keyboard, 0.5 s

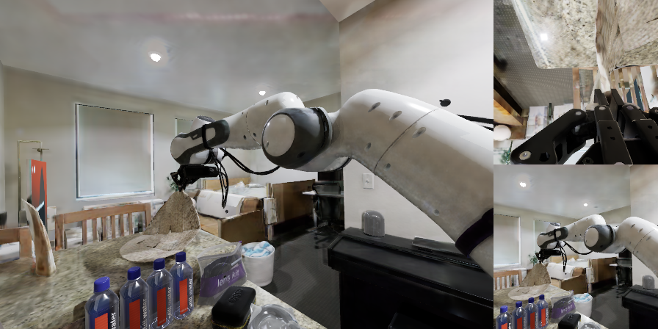R -286 93 859, -43 77 48, -76 -1 -65, 9. Camera 327, 0 0 100, 100 2 0

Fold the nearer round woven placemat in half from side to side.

> a2 r1 s2 x9
